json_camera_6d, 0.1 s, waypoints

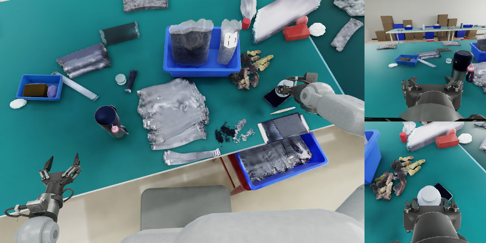R 478 -155 1113, 2 -23 97, 100 4 -1, 64. L -426 125 859, -12 -68 72, 99 -13 5, 89. Camera 1035, 0 -37 -93
{"right": {"position": [0.478, -0.155, 1.113], "rotation": [0.038, -0.973, -0.226, 0.999, 0.041, -0.011], "gripper": 0.064}, "left": {"position": [-0.426, 0.125, 0.859], "rotation": [-0.056, -0.724, -0.688, 0.991, -0.126, 0.052], "gripper": 0.089}}

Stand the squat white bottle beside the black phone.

{"right": {"position": [0.480, -0.159, 1.108], "rotation": [0.033, -0.972, -0.231, 0.999, 0.036, -0.008], "gripper": 0.024}, "left": {"position": [-0.426, 0.125, 0.859], "rotation": [-0.054, -0.724, -0.688, 0.991, -0.125, 0.053], "gripper": 0.089}}
